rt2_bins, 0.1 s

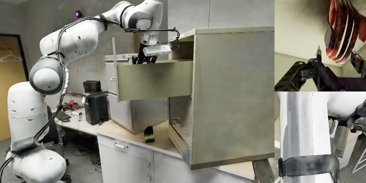R 532 -155 577, 28 39 -88, -86 51 -4, 56. Camera -170 -598 659, 80 55 -23, 56 -83 -5

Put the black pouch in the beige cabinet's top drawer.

0 128 128 128 128 128 128 93
